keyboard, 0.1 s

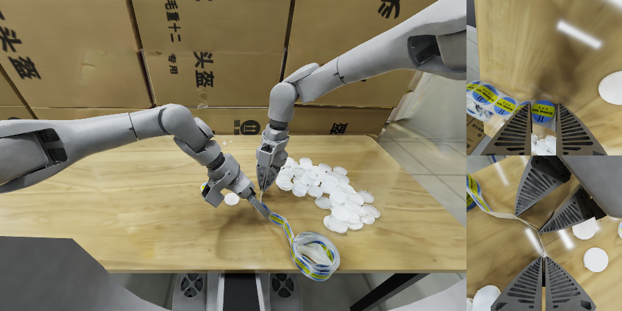R 115 518 471, -9 99 -13, -89 -2 45, 2. L 95 531 386, 58 82 -3, -42 33 84, 47. Base. Camera 564, 0 62 79, 100 -1 0

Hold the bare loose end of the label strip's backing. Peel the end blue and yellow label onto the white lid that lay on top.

R> x2 L> x1
